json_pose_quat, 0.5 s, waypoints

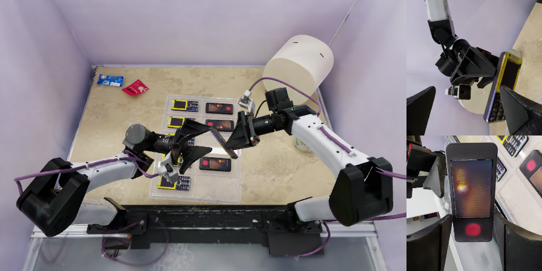R 217 -84 200, -3 90 -44, 29 -41 -86, 55. L 196 -5 264, -21 -97 11, -27 -5 -96, 86. Camera -111 11 859, 48 -1 -88, 0 -100 1
{"right": {"position": [0.217, -0.084, 0.200], "rotation": [0.525, -0.838, -0.134, -0.064], "gripper": 0.055}, "left": {"position": [0.196, -0.005, 0.264], "rotation": [0.173, 0.013, -0.668, 0.724], "gripper": 0.086}}

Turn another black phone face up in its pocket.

{"right": {"position": [0.180, -0.076, 0.270], "rotation": [0.654, -0.744, 0.139, 0.006], "gripper": 0.041}, "left": {"gripper": 0.087}}
